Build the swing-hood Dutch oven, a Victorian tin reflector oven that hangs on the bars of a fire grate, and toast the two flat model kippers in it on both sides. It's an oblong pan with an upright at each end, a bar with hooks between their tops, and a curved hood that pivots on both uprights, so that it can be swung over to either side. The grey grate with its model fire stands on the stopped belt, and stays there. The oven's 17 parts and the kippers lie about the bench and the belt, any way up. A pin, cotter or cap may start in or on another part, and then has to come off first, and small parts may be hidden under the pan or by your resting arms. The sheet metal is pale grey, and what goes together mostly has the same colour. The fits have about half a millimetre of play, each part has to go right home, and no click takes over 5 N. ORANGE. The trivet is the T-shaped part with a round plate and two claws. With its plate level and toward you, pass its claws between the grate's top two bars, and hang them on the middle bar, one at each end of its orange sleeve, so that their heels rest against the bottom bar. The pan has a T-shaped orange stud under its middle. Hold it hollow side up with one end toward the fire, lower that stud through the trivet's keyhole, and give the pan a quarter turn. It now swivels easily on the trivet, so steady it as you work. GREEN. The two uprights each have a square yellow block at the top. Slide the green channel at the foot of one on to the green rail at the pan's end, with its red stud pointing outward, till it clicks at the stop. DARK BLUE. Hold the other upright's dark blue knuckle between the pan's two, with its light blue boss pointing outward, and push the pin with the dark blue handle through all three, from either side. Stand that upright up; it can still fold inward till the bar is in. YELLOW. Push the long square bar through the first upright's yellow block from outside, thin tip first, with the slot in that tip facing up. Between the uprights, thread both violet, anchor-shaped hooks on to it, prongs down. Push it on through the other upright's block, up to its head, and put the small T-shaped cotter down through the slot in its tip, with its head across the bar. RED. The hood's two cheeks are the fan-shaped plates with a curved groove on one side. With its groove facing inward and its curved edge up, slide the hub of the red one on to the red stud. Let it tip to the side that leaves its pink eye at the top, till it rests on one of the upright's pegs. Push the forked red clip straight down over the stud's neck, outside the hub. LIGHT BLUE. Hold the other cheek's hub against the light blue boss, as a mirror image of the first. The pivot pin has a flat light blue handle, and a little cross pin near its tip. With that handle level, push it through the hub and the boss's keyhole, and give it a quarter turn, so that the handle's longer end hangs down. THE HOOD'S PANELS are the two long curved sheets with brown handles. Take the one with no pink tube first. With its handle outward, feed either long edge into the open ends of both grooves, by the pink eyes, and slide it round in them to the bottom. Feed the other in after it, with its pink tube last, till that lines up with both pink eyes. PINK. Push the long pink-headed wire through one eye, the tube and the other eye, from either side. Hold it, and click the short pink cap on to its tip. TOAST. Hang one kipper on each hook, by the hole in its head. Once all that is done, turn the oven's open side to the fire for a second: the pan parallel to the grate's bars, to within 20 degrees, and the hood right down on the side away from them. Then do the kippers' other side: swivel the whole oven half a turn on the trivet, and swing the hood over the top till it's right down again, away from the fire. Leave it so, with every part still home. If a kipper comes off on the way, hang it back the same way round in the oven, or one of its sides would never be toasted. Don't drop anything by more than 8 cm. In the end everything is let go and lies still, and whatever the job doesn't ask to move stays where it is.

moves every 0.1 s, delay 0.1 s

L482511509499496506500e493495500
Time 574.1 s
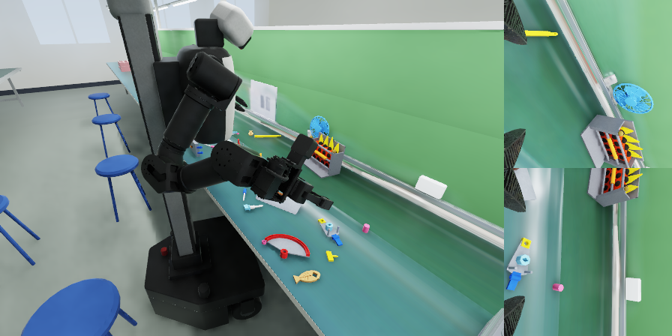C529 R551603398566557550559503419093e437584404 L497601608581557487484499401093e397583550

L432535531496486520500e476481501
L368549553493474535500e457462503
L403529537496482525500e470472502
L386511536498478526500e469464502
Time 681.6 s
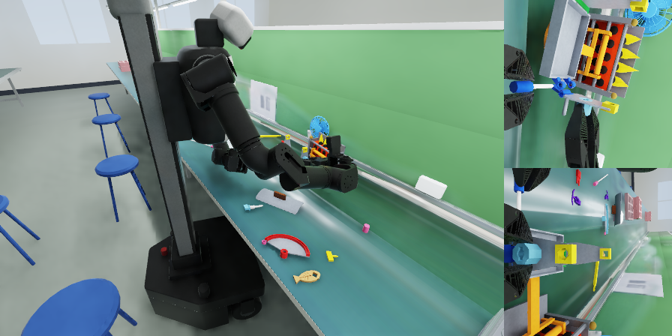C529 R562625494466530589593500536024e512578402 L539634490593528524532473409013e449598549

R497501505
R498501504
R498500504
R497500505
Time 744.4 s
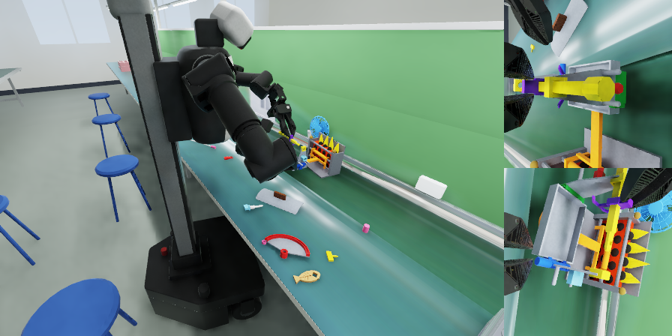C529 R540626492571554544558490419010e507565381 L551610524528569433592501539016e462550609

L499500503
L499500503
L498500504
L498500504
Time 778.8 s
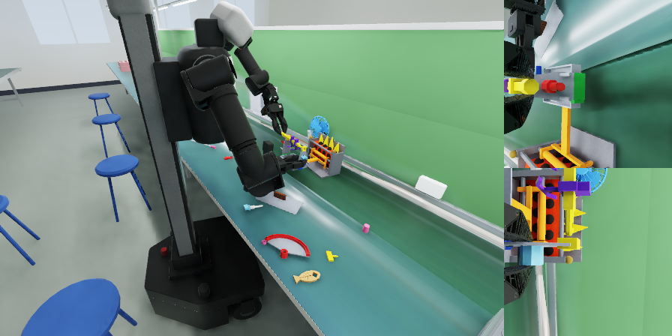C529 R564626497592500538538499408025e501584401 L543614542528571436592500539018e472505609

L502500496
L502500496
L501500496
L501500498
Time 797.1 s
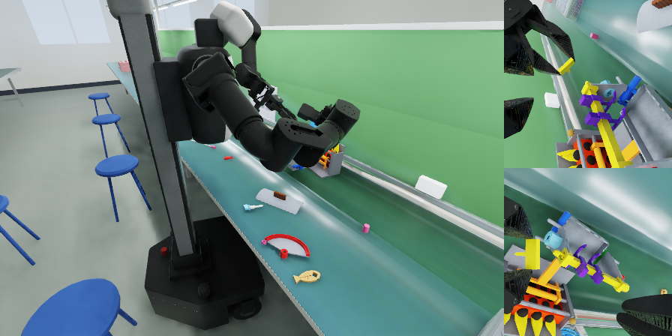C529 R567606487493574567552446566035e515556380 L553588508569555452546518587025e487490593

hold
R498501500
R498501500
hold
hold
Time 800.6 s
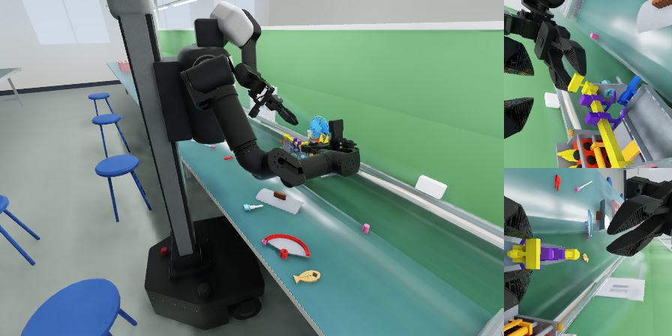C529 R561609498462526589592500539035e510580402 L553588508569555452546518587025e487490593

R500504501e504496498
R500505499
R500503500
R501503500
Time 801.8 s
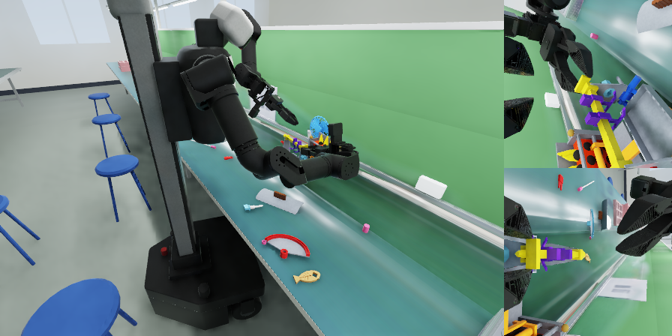C529 R561612498462526589592500539035e511579403 L553588508569555452546518587025e487490593

R500500500500500500508
R500500500500500500505
hold
hold
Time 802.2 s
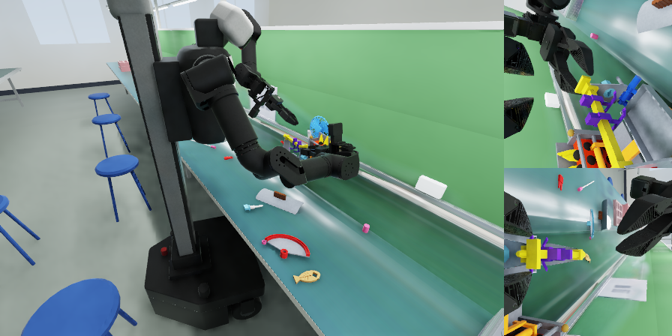C529 R561612498462526589592500539042e511579402 L553588508569555452546518587025e487490593

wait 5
R504498492e502498499
R510494478e504494494
R514491473e505492492
R510495484e503495495
R503498496
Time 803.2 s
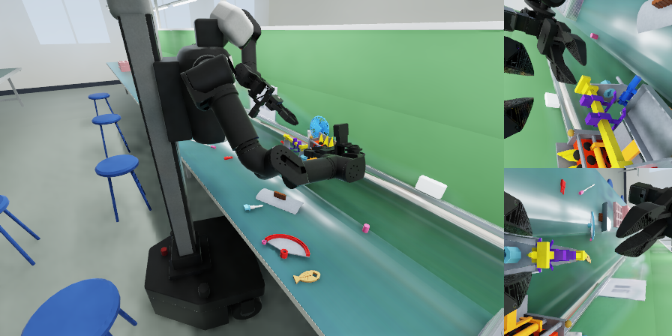C529 R564610491462526589592500540042e512578401 L553588508569555452546518587025e487490593

hold
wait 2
R500500500499499499500e502499500
R499502499497497497500e504496498
R499504497493495492500e508492496
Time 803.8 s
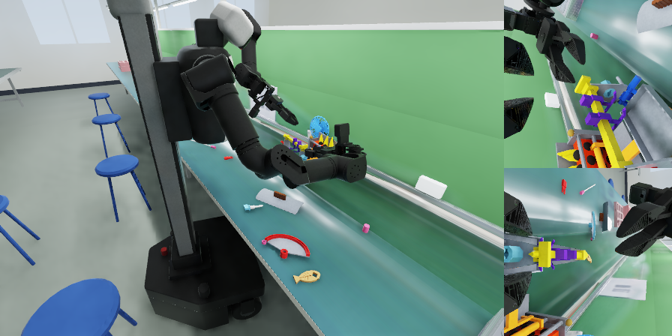C529 R564610490461528588591500540042e512577400 L553588508569555452546518587025e487490593

R499507494489492488500e511487493
R500508491486490484500e514482491
R502511485484488481500e515478488
R504513478481486479500e516474486
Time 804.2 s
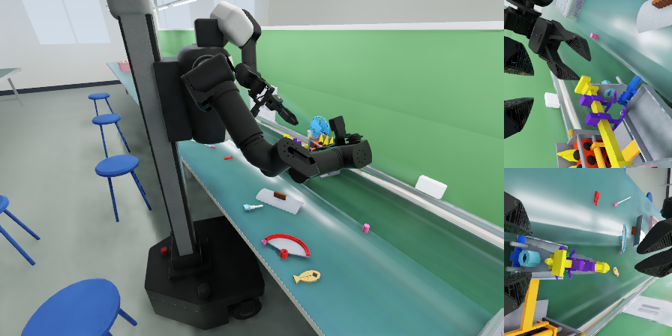C529 R564614487459549576585491552042e516571397 L553588508569555452546518587025e487490593

R508516469478485477500e515470484
R512515460477484475500e513467481
R515514449476484474500e510464479
R518511439474483474500e506461477
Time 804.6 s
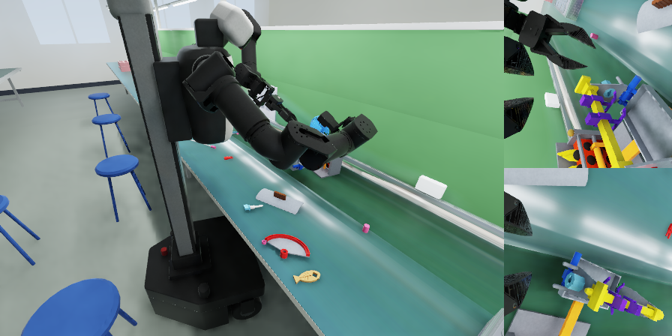C529 R567621472468583546567485573042e522559390 L553588508569555452546518587025e487490593

R521507430473482475500e503460477
R522501424473483477500e498460476
R520496418473484478500e491461474
R517491416474484480500e485463473
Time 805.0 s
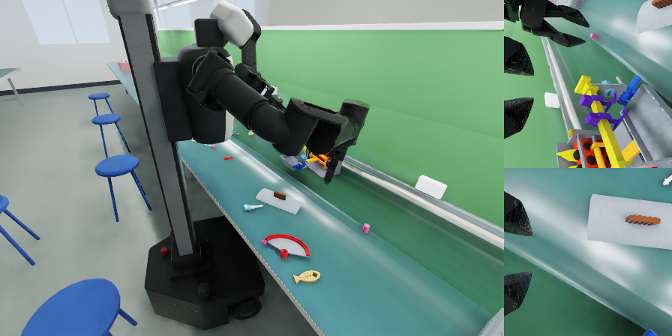C529 R576624442495600504543498590042e521543380 L553588508569555452546518587025e487490593

R511488417475484483500e479466473
R505485420477485485500e474470474
R498485425479487487500e468475474
R491486433481488489500e464481476
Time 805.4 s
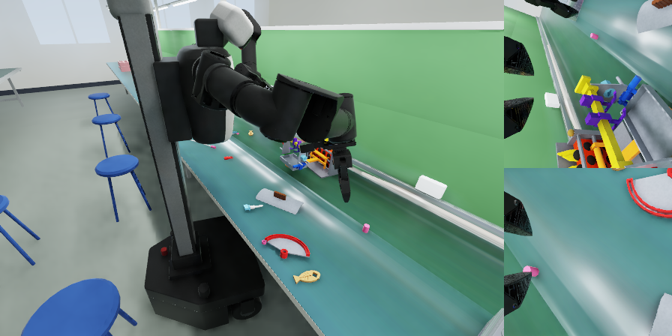C529 R580619407522593471525524594042e512530369 L553588508569555452546518587025e487490593

R485490445484488491500e462488478
R480493457487489493500e460494481
R476497468490490494500e460500484
R474503480493491495500e460507487
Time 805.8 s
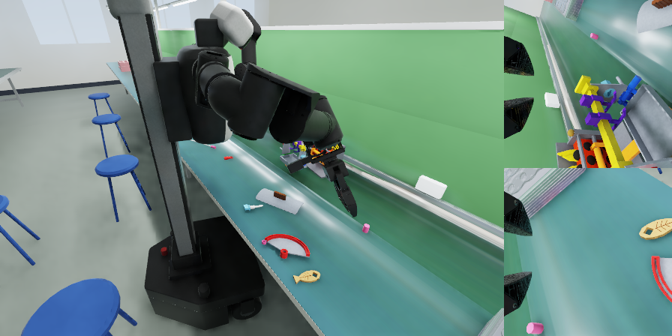C529 R574615385540580456514542589042e497526361 L553588508569555452546518587025e487490593

R476504494496491496500e462514491
R478505506498491496500e465517494
R482505513500492495500e468519497
R484506520502493495500e471520499
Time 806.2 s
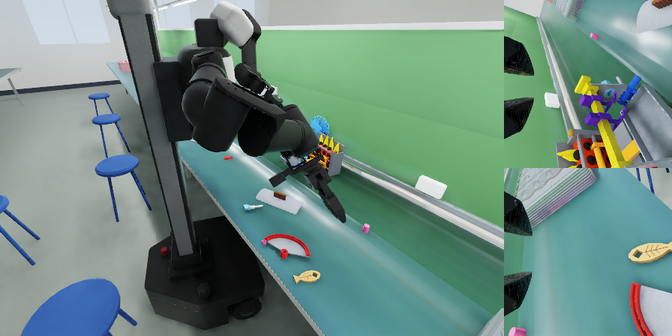C529 R565616382551574456505548587042e482530357 L553588508569555452546518587025e487490593

R487504524502493495500e476520501
R490502525503493496500e480519502
R493501524503495496500e484517503
R496500521503496496500e489515503
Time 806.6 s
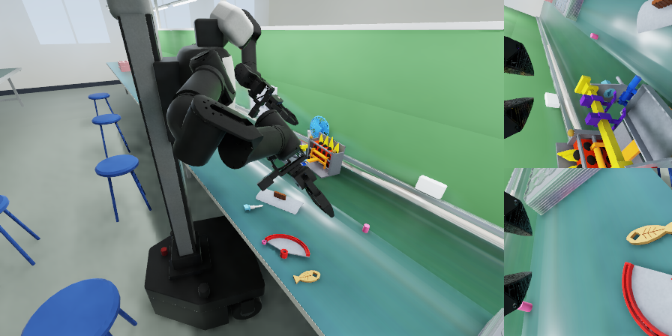C529 R560618391560571463500546589042e472538357 L553588508569555452546518587025e487490593

R497500517502497497500e492511503
R498499510e496507502
R500499504e498503501
hold
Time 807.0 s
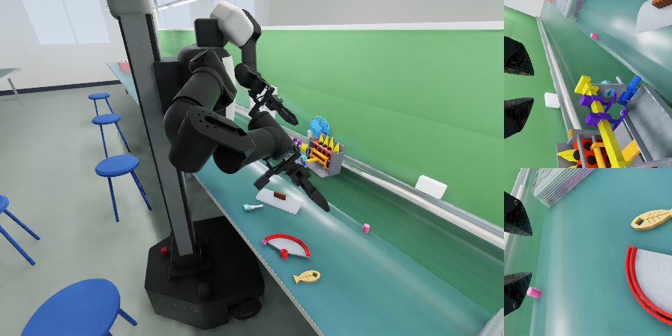C529 R559618396563570467498544590042e469542358 L553588508569555452546518587025e487490593

hold
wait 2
R499503495501502499500e494504501
R495511484502510496500e481514505
R485525472503520494500e468527512
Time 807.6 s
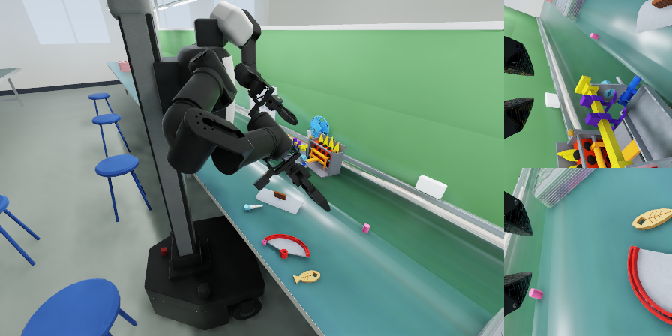C529 R559618395564569465502543590042e466545360 L553588508569555452546518587025e487490593

R473538471505526492500e458539521
R463546483507528492500e454546531
R455550502508527492500e456548541
R456547523509524492500e461546547
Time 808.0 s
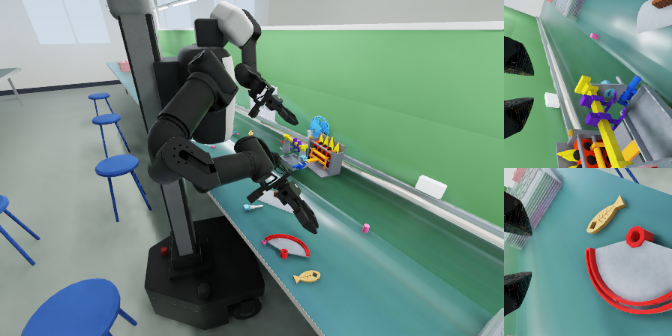C529 R548632385557563447541534585042e451559369 L553588508569555452546518587025e487490593

R461540539510519494500e469540548
R472527543509513495500e479530541
R484515531506507497500e488517527
R493507514502502499500e496507511
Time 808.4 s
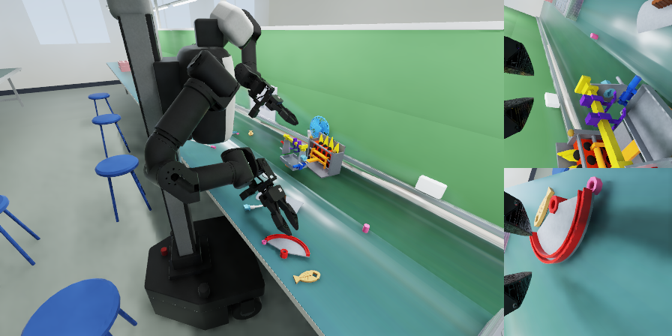C529 R535645398549565442563519575042e439574386 L553588508569555452546518587025e487490593

R499502502
hold
hold
hold
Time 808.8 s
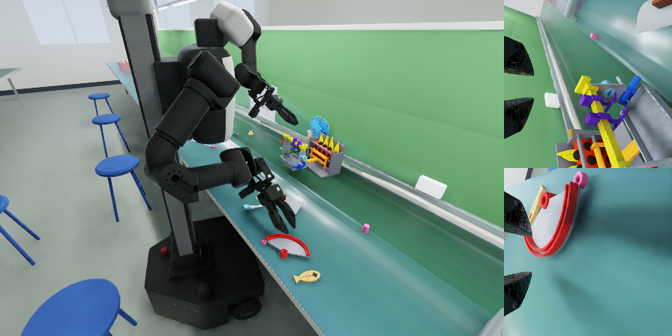C529 R534646401549565442564518575042e439575388 L553588508569555452546518587025e487490593

R503503495500501500484
R506507492500500500484
R508508491500500500487
R508508490500500500495
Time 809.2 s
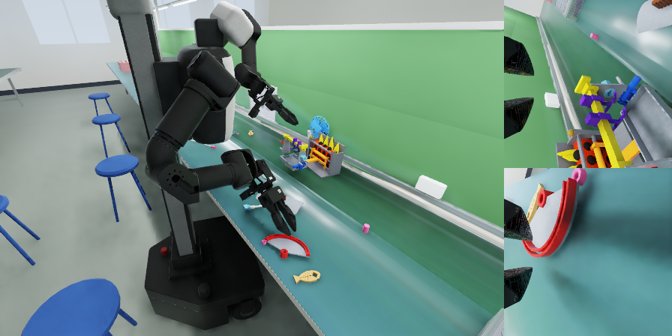C529 R535648399549565442564518575029e439575388 L553588508569555452546518587025e487490593

R506505494
R504504494
R505506495
R505505495
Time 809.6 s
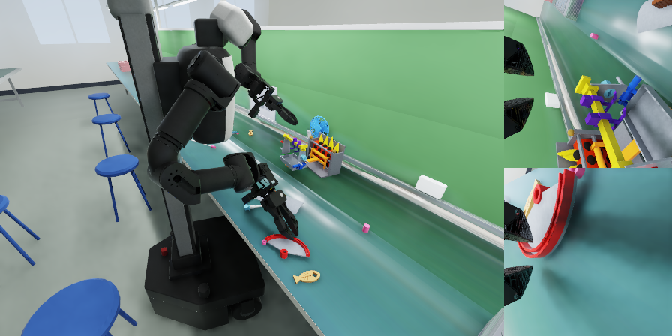C529 R537651396549566442564518575027e440576388 L553588508569555452546518587025e487490593

R504503496
R502501498500500500473
R501500498500500500473
R501500499500500500482
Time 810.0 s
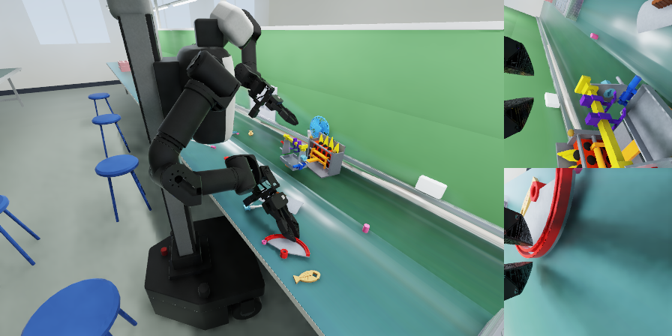C529 R538652395549565442564518575015e441576388 L553588508569555452546518587025e487490593

R501500499500500500489
R500500500500500500489
R500500500500500500489
R500494500
R500488500
R500484500
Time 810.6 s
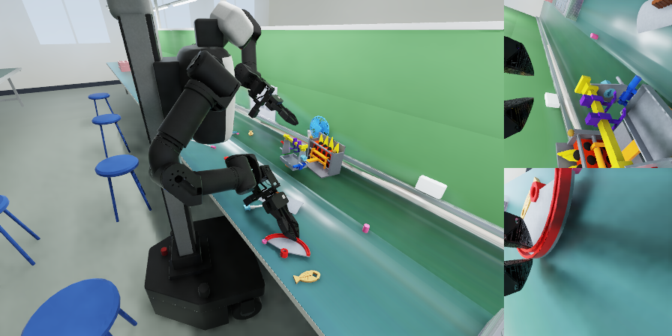C529 R538650395549566442564518575011e441576387 L553588508569555452546518587025e487490593

R499488500
R500489499
R499487499
R499484500
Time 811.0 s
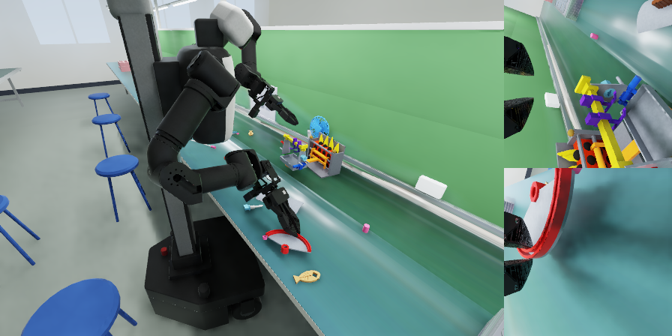C529 R539645395549566442564518575011e441574385 L553588508569555452546518587025e487490593

R499488500
R500495500
Re496501504
Re496501504
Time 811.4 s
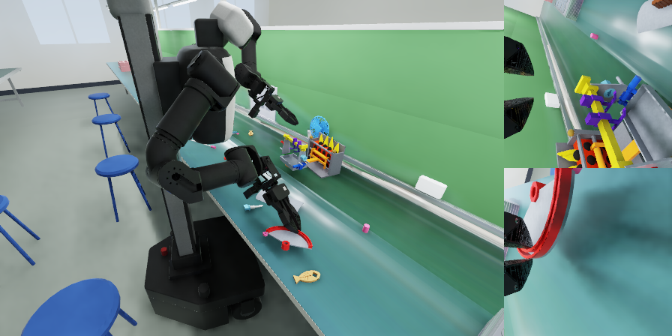C529 R539642395549565442564518575011e441573384 L553588508569555452546518587025e487490593

hold
hold
hold
L503502503500498500500e501502501
L512508512502494502500e501506503
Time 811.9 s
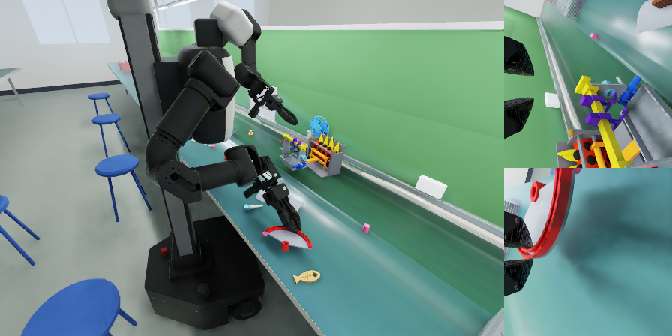C529 R539642395549566442564518575011e440574385 L553588508569555453545518587025e487491593

L524515524503489504500e502512505
L535520536503484505500e502517508
L539527547503479508500e502523510
L538531555502475512500e501527512
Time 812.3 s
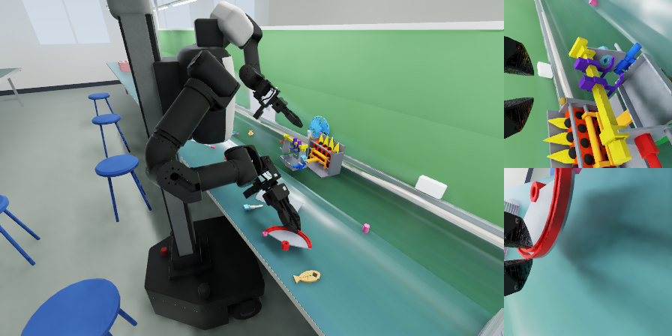C529 R538642395549565442564518575011e440574385 L563596520572563469527516595025e488496595

L533533561501473515500e499530513
L524534564499471517500e497532513
L512535563495469520500e495533513
L499534558492469522500e492533513
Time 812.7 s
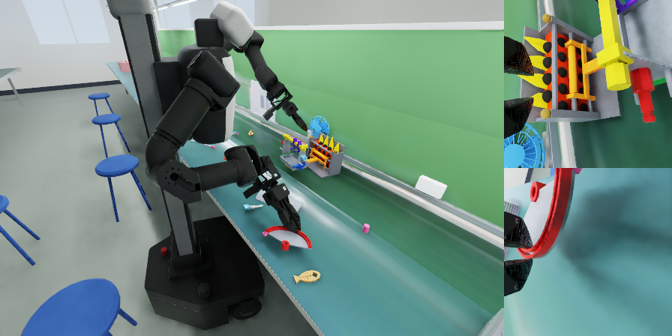C529 R538642395549565442564518575011e440574385 L573611546560580498482516597025e488508600

L489530550489470523500e489532512
L482525540486473523500e487531512
L479518531484475521500e486528511
L479510525482477518500e484524510
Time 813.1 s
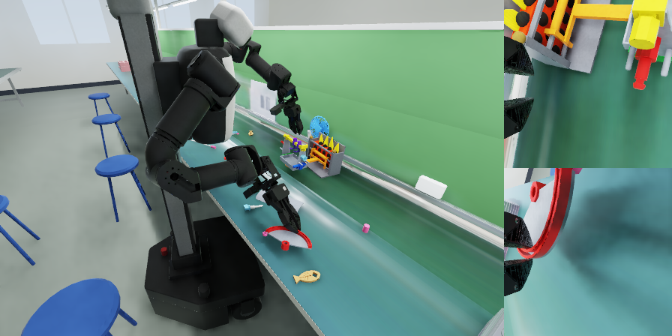C529 R538642395549565442564518575011e440574385 L566624564527596501440516578025e484520605

L481503519482481515500e484520509
L485498516484484512500e486517507
L489495512486487509500e488513506
L493494509489491506500e490509504
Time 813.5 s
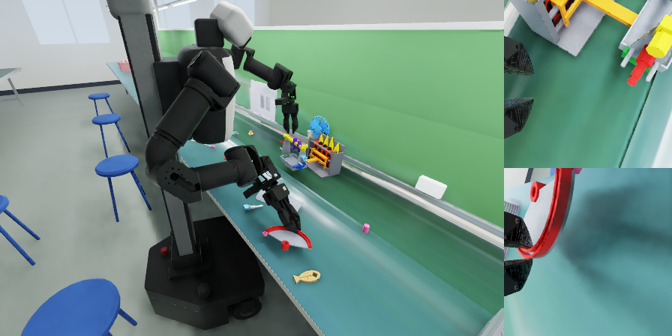C529 R538642395549565442564518575011e440574385 L558625571507598482419517556025e478528608

L497496507494495503500e494505503
L500498504498497500500e497502501
hold
hold
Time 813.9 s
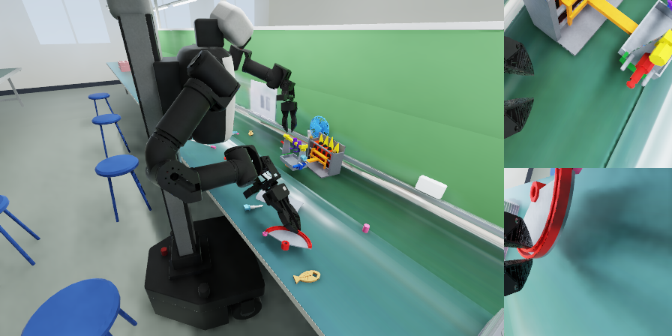C529 R538642395549565442564518575011e440574385 L557624573505597475414517549025e476530609

hold
hold
R503500506502500499490e501502501
R511499524509499497490e505506503
R524495550519498494490e511511506
